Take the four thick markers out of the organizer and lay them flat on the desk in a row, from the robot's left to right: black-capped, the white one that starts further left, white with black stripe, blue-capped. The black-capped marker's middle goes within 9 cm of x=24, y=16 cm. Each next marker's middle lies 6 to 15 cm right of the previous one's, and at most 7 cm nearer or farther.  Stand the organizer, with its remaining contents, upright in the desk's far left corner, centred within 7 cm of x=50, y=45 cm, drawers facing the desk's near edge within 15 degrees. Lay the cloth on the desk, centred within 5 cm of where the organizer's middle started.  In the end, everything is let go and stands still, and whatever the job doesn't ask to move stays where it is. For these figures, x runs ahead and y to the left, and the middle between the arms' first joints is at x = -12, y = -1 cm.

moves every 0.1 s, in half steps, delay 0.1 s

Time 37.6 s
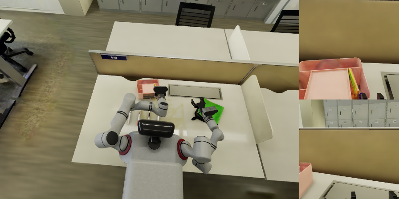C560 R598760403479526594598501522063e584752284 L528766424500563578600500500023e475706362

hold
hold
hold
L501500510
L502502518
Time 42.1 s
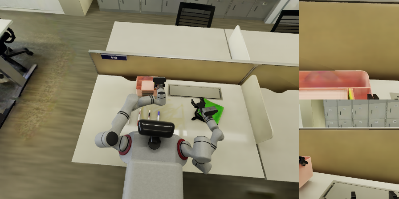C560 R598760403479526594598501522063e584752284 L526770447501562579600499499002e477705361

L433500513500500500499
L417502515
L406502518500500502499
L394502520500502502499
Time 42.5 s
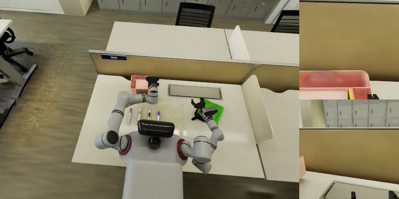C560 R598760403479526594598501522063e584752284 L513770450502562579600499498002e463705365

L390502520
L384502521500500500499
L387502519e401508481
L389502518500502500499e406510474
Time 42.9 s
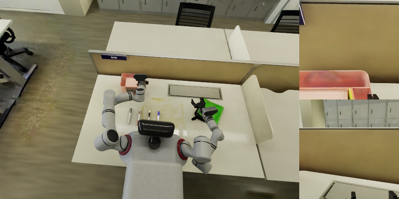C560 R598760403479526594598501522063e584752284 L491770454503562579600500496002e442703365

L389502518
L389502518498502498499
L391502516
L389500516e437496466
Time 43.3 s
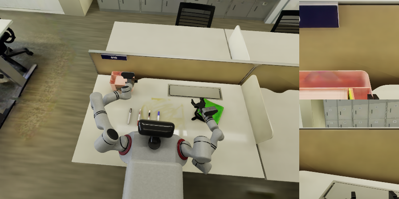C560 R598760403479526594598501522063e584752284 L469770458505562578600500493002e426702359

L391502516500500498499e445498467
L403502516
L413502513500502498499
L431502511
